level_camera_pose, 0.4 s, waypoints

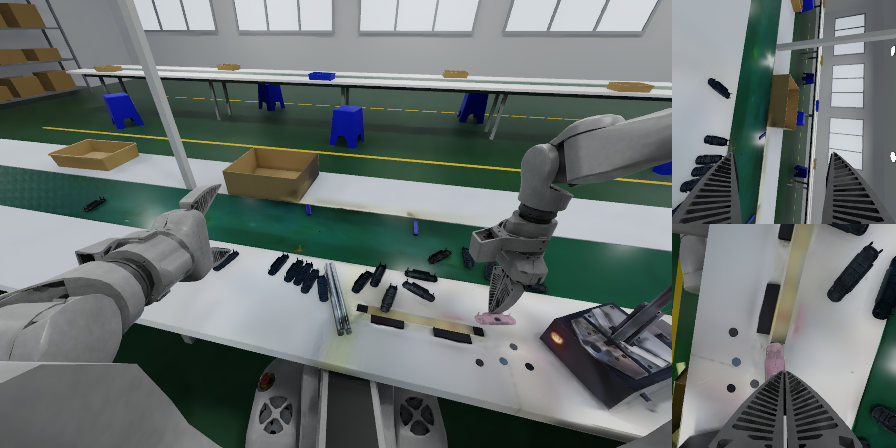R 362 519 384, 0 99 -10, -1 10 99, 0. L -223 299 424, 0 33 94, -3 -94 33, 119. Base. Camera 577, 0 59 81, 100 0 0
R590630346500599490499510599000 L444575356500533594497406533119 B500500500

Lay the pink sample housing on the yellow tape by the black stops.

R574631347499600497517503598000
